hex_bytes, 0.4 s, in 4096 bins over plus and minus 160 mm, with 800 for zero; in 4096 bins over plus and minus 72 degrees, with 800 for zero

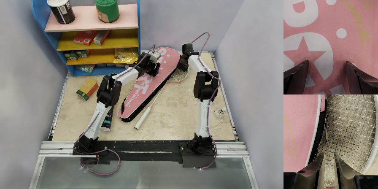R 270 917 714, 0 89 46, 93 17 -33, 13. L 87 902 708, 58 55 60, 75 -7 -66, 60. Camera 954, 0 87 49, 100 0 0

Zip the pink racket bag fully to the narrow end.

86D806850801802800D9C8008008008008008004C1
